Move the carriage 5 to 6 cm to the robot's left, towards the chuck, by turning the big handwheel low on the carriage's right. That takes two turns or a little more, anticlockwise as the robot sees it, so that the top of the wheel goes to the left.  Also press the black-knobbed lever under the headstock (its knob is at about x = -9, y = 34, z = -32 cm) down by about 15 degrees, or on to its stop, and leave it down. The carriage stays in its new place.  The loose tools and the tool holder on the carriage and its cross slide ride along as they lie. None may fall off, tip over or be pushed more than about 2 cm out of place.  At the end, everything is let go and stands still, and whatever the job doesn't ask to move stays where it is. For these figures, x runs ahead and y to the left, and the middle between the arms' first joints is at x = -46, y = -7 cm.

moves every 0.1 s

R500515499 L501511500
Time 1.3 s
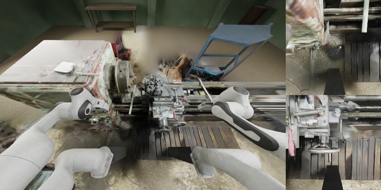C558 R637667318501600499600499501078e637583202 L411669314499600499600501498078e413583200

R499530498 L503522499
R499531498 L503523499
R499542497 L504532498499500500495
R499547497 L506538499499499500495
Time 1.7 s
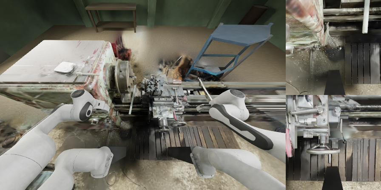C558 R637674317501600500600499501078e637582204 L411673314499600501600501498072e413582200

R498551498 L507543499
R498555497499500500495 L508547499498497500495
R498557497498500500495 L509548499498496500495
R498556496 L510547499498495499495
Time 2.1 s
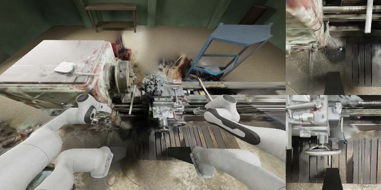C558 R637688316501600501600499501071e637579212 L412684313499600502600501499062e413580206

R497556496498500500496 L510547499498494499495
R497556496 L511548499498493499495
R497555496 L511547499497492499496
R496556495 L511548499497492499495
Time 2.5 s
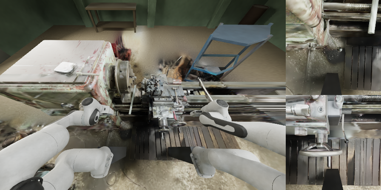C558 R637702316501600501600499501065e637576225 L413695313499600502600501505049e413578216

R496557494497500500500 L511548499497492499495
R496556494497500500500 L510548499498492499500
R495556492497500500495 L510549498498491499495
R495557492497500500495 L510549498498490499495
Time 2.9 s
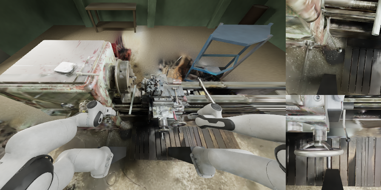C558 R637716314501600500600499501059e637576244 L415706313499600502599501512042e414576229

R494556491497500500500 L509549498497490499495
R494557488 L509549498497490499495
R494557487 L508550498497490499495
R493555487 L507549499497490499495
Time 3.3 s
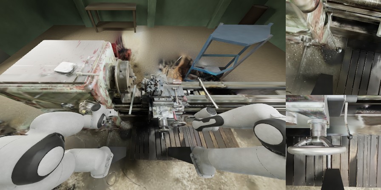C558 R636731311501600499600499501059e637581263 L417718313499600502598500521033e414576245

R493555485497500500495 L507549500498490499495
R493555485497500500495 L506549503498491500495
R494554486 L506549504498491500496
R494555485 L505550505497491500495
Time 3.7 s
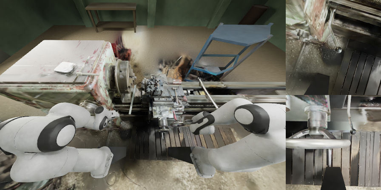C558 R635744306500600497600500502053e637590282 L418729312500600502595500530015e414581261

R494556485498501501500 L505551506498491500495
R495556484 L506551506498491500500
R495558487498501502500 L506552507499491501495
R495559489499501504500 L505552507499491501500
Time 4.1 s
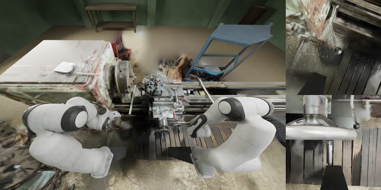C558 R635757301500600496600500502053e637605298 L420740314500600502593499538014e416588277

R495559491499501504500 L503551507499491502496
R496560493500502505500 L503552508500491502495
R495560495500502506500 L502552509500491502500
R494559496500502506500 L502551509501492502506
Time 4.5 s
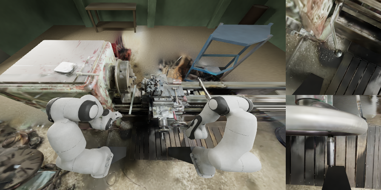C558 R635771299496600496600504502053e640622309 L421751316499600502589500545007e420599290

R494559497500502507500 L501551509501492502500
R494560498500501506500 L501552510501492503500
R494558499501501506500 L502551509502492503500
R494559500501500506500 L502552510502492503500
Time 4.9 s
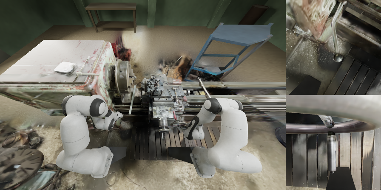C558 R634786299492600495600508500053e645639315 L421762318498600504586500551007e423610299

R494559500501500506500 L502553510502493503500
R494556500501499505500 L501550510502493502500
R494556500502499504500 L500553511502494502500
R493556500502499503500 L500555512502495502500
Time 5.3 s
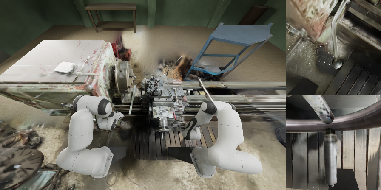C558 R634800299489599494599511500053e648653316 L422774321496600505583500555007e425622306

R493545499502499503500 L500547509502496502500
R492544499e507547497 L501548509502497502500
R492541499 L501546508502498502500
R493533500 L501538506
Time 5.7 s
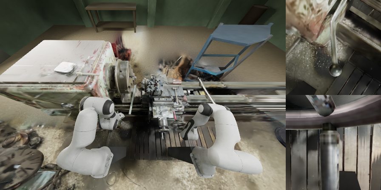C558 R633811299487599495599513501053e649664316 L422785324496600506583500556007e426633310

R494530500 L501536505
R494526500 L500534504
R495524499 L500531504
R495520499 L500529502
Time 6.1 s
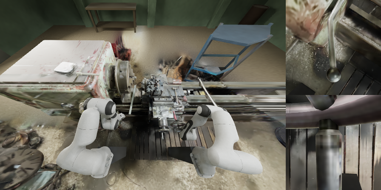C558 R632817299487599495599513501053e649670315 L422791325495600506583501556007e427640312

R496516498 L499526501
R496513498 L499524500
R496511498 L499522500
R497509498 L499518499
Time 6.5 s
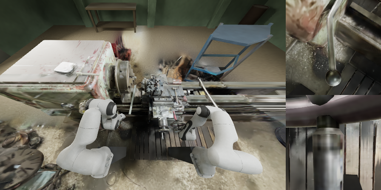C558 R631819299487599496599513501053e649673315 L422796326495600506583501556007e427645313

R497509498500500500495 L499518499
R497509498500500500495 L499518499
R497509498500500500495 L500518499
R497509498500500500495 L500516499
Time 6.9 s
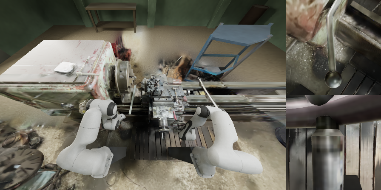C558 R631820299487599496599513501041e649673315 L422798326495600506583501556007e427647313

R497508497500500500495 L500513499
R497507497500500500495 L500511498
R497507497500500500495 L500510498
R497507497500500500495 L500509498
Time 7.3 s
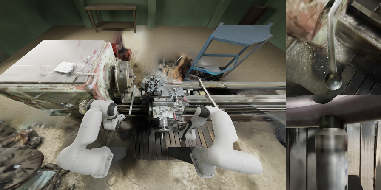C558 R631820299486599496599514501028e649674315 L422799326495600507582501557007e428649313

R499507497500500500495 L500507499
R500505498500500499495 L500504500
R500503499500500500495
R501500501500500500495e504500499 L499499501
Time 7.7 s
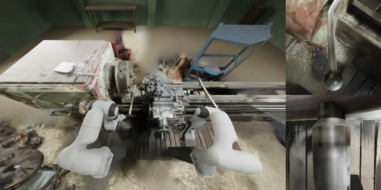C558 R630822298486599495599514501016e649676314 L422801325494600507582501557007e429651313

R500499501500500500495 L498497501
R502498501500500500495 L498497500
R502498501500500500495 L499497500
R502498500500500500495 L500498500
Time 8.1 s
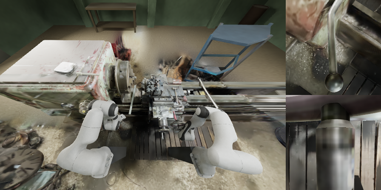C558 R630822299487599496599513501009e649676314 L422801326494600507582501558007e428651313

R502498500500500500495 L500498500
R502498500500500500495 L500498500
R502498500500500500508 L500498500
R502498500 L500498500
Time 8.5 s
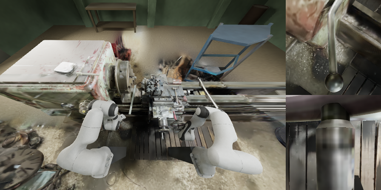C558 R630822299487599496599513501009e649676314 L422801326494600507582501558007e428651313

R502498500 L500498500
R502498500 L500498500
R502498500 L500498500
R502498500 L500498500
R502498500 L500498500
R502498500 L500498500
R502498500 L500498499
R502498500 L500498499
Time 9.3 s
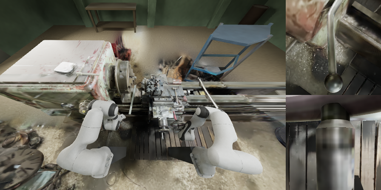C558 R630822299487599496599514501009e649676314 L422801326494600507582501558007e428651313

R502498500 L500498498
R502498500 L500499498
R502498500 L500499498
R510494501 L500499498
R517491501 L500499498
R529482501
R541472501
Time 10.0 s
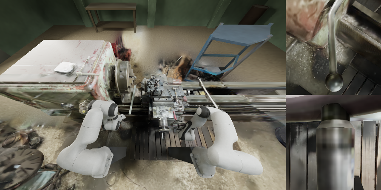C558 R631821299485599496599515501009e652675314 L422801326494600507582501558007e428651313

R549456501
R555443501499501498500
R547430501
R539438501499500497500e521433499
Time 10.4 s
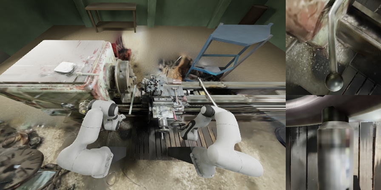C558 R636817299484599497599516501009e658671313 L422801326494600507582501558007e428650313

R538440500498500497500e519435499
R532427500
R529430500e513425498
R529432500e513427498
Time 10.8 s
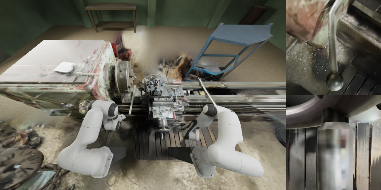C558 R640812299485599497599515501009e661665313 L422801325494600507582501558007e428650313

R518420500
R503417500
R484421500
R470425500
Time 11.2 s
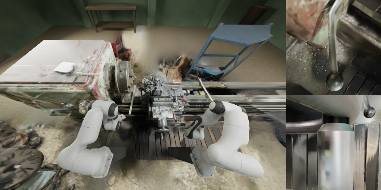C558 R641795299486599497599514501009e662649313 L422801325494600507582501558007e428650313

R459436500
R449446500e447444500
R450450500e448449501
R444453500
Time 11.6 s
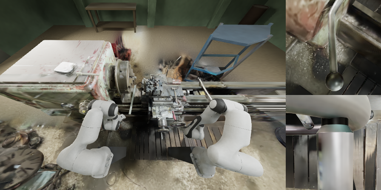C558 R637787299488599496599512500009e656641313 L422801325494600507582501558007e428650313

R436466499
R430478499
R429487499
R424496499499499504500
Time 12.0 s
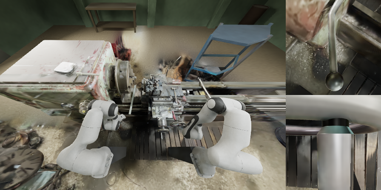C558 R630781299490599496600510500009e647635313 L422801325494600507582501558007e428650313

R427499499499500504500e445502504
R428498499499499504500e445501503
R418504498499497505500e438506503
R419503498499497505500e438504503
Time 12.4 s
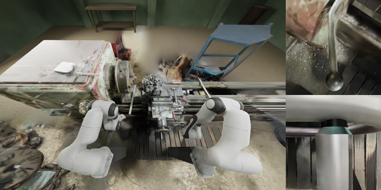C558 R629781299492600497600508498009e645634314 L422801325494600507582501557007e428650313

R421503498499497506500e442504502
R422501498499497506500e442502502
R425502498498498506500e448502501
R426499498498498506500e449499500
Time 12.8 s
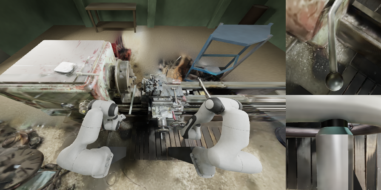C558 R627780299492600498600508499009e643634314 L422801325494600507582501557007e428650313

R428498498498498506500e452497499
R429496498498498506500
R425499498497498506500e448498498
R426499498497497506500e449497498
